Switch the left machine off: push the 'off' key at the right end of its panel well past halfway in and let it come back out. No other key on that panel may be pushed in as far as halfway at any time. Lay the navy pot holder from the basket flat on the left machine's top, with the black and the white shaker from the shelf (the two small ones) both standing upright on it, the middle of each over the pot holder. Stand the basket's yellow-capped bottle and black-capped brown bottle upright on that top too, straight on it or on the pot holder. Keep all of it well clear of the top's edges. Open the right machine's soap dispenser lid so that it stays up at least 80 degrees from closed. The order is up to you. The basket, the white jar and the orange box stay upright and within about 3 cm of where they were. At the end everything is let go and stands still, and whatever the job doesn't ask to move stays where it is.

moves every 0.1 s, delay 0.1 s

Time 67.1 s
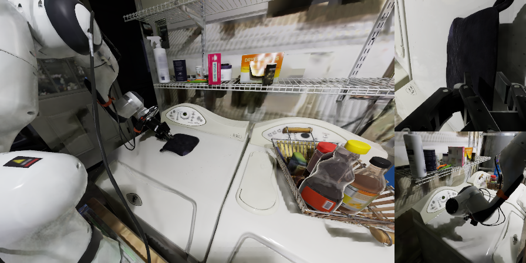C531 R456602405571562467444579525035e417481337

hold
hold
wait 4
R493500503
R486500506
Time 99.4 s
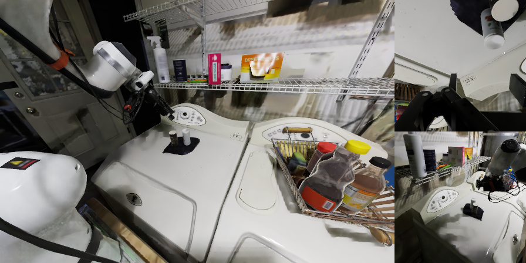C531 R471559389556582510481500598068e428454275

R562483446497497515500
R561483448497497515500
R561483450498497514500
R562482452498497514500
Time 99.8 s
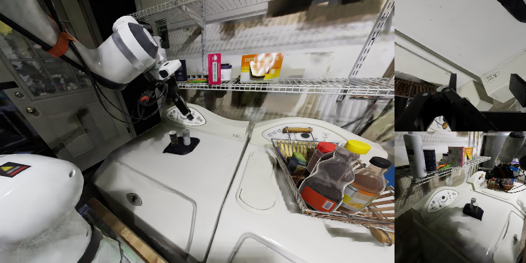C531 R493553372545589508480501598068e431456259

R563482453497497514500
R566479455497497513500
R569478455496498513500
R570478455495498513500
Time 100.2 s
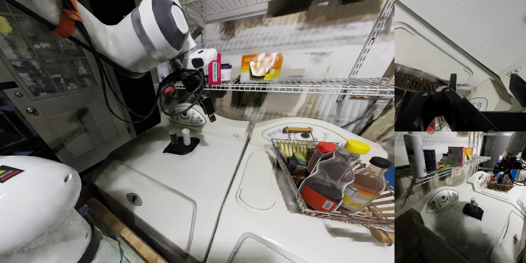C531 R512549357533594509478499597068e432459251

R570477455494498513495
R572477456494498513495
R573477458493498513500
R574477461493498513500
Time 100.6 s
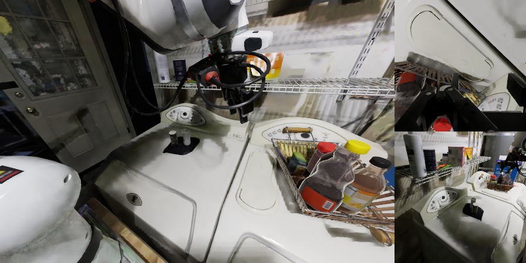C531 R533543340522597509476497597063e436459251

R575475462492498512500
R576473464491498511500
R567473468491498509500
R558473480490497504500
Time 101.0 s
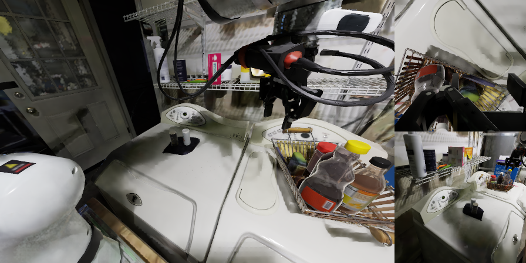C531 R552541325506599511476491597063e442458264

R560471483487496501500
R545482494485496500500
R548499491485496503500
R551511486488497505500
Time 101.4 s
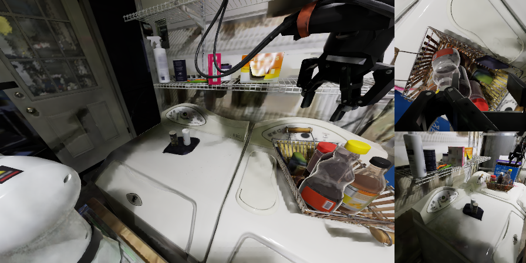C531 R567532316504600508476493597063e446459292

R555514482492497505500
R556516482495497504500
R545515491497496503500
R534512501498496503500
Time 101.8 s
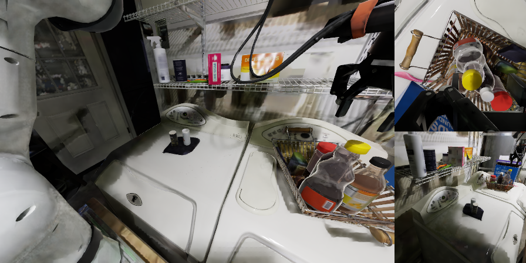C531 R581535306503600502477499597063e459468305

R520508511499496503500
R511505517499496503500
R505503520500496503500
R503503520501496503500
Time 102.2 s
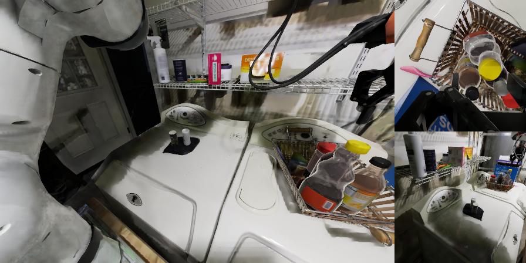C531 R588537302503600499476502597063e466474307

R502504519501497503500
R502504517502497503500
R503504514501497502500
R503503509
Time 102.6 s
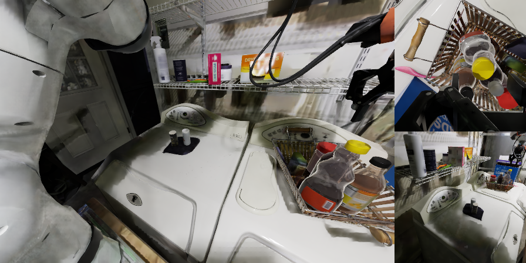C531 R588537306501600500475500597063e467475307

R502501505
R501499502
R500497500
R499497499
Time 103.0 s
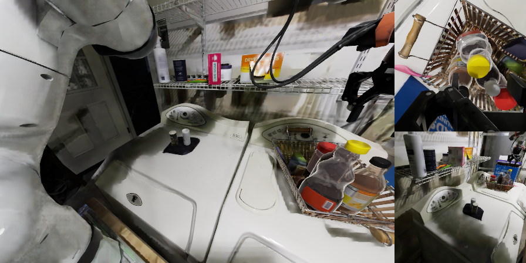C531 R589538307500600500473500596063e469477308

R498498499
R498499500
R498499501
R498499501
R498499501
R498499501
R498500501
R498500501
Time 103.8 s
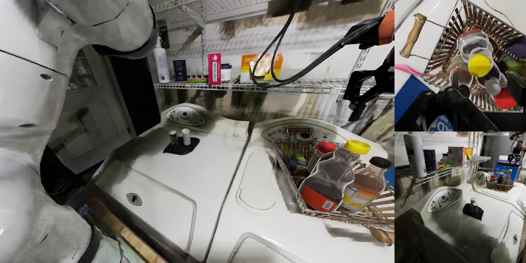C531 R589537307500600500473500596063e469477308

R498501501
R498501501
R498502501
R498502501
R498501500
hold
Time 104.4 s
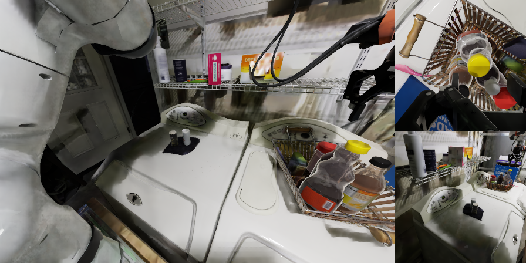C531 R588537307500600500473500596063e469476308

hold
hold
hold
hold
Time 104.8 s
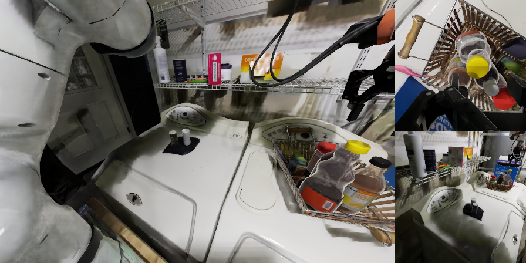C531 R588537307500600501473499596063e468476308

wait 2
R502510500
R502520501
R503530501
R504537501
R505535500
R505531499
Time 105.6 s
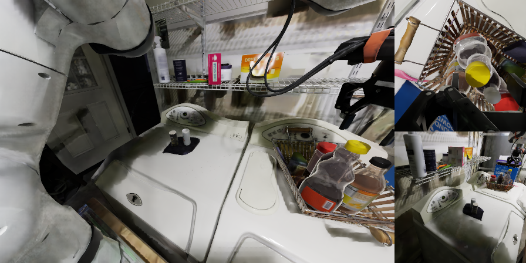C531 R587545308499600501474499596063e468476309

R506521499
R507512499
R507506499
R508503499
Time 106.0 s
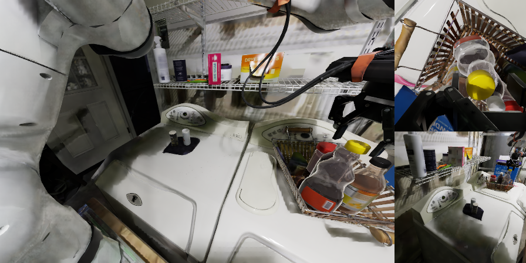C531 R587550308499600501474499597063e468477310

R507503499
R507503499
R506503499
R505503499
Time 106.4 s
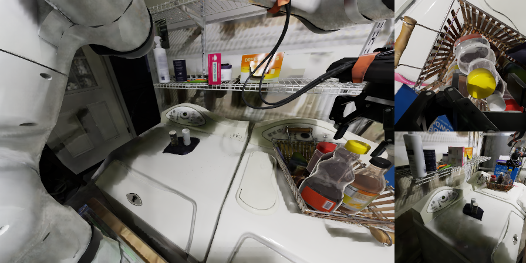C531 R588551308500600501473499596063e468477310

R504502499
R503501498
R502499498
R502498498
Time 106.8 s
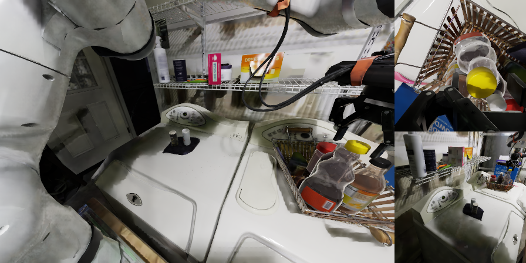C531 R588552308500600500473500596063e468477310

R501497498
R501498499
R501498500
hold
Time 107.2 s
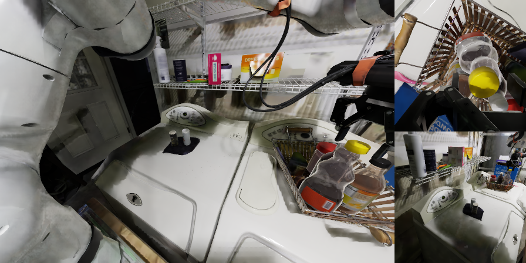C531 R588552308500600500473500596063e468477310

hold
hold
hold
hold
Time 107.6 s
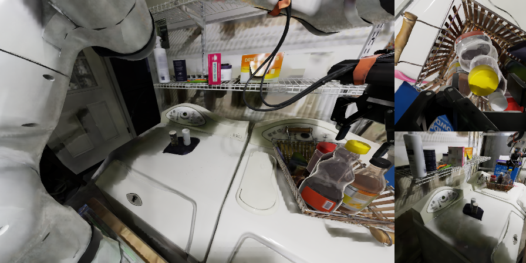C531 R589551308501600500473500596063e468477310

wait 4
R498499500500500501460
R498500500500500501460
R499500500500500501460
R499500500500500500460
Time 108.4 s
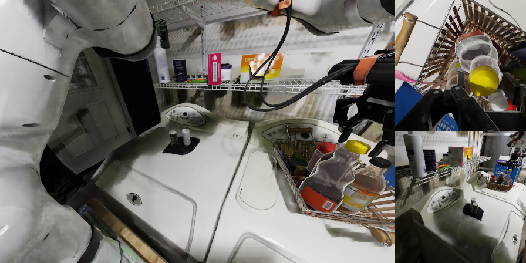C531 R589551308500600500473500596046e468478310

R500500500500500500460
R500501500500500500463
R500501500500500500463
R500501500500500500463
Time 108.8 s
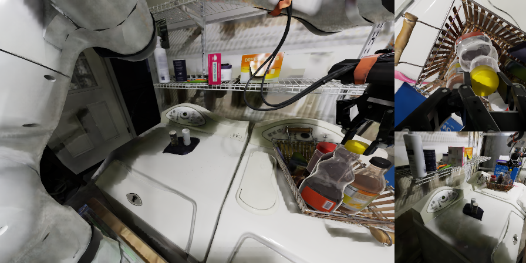C531 R589551308500600500473500596037e469478310

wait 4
R500492500
R500484500
R500464500
R501445500
R501424500
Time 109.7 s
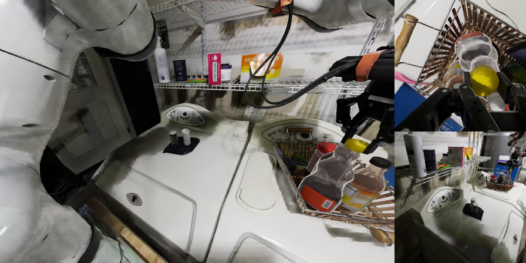C531 R588549308499600501473499596037e469478310

R501411499
R496415500
R491423503498503498490
R477445515498503499490
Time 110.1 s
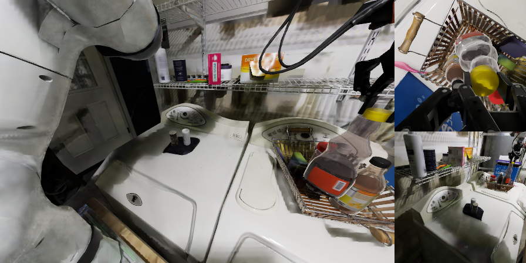C531 R589529309499600502471498596037e470477306

R465463526498503499490
R447478542499503499490
R431486553
R422493559
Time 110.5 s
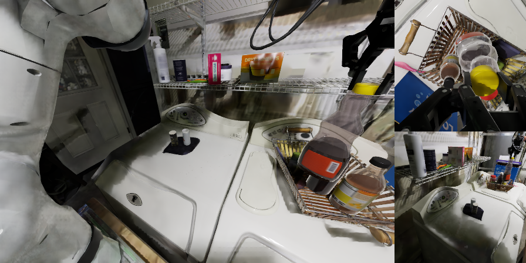C531 R581519317499600498472502596037e465473306

R418499560503501499490
R420507560505501500490
R423514560505501500490
R429520562506501500490
